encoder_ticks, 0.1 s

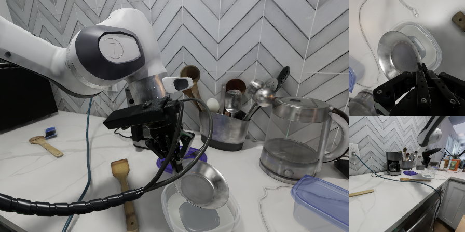R joints -4 1 -15 -119 -20 126 -12, 530 -248 122, 1 -31 -95, -6 95 -31, 3. Camera 247 -427 382, 78 51 -36, 53 -84 -3
2002,2059,1873,699,1820,3477,1910,3

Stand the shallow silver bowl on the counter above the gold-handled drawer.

2028,2016,1893,655,1785,3465,1973,0
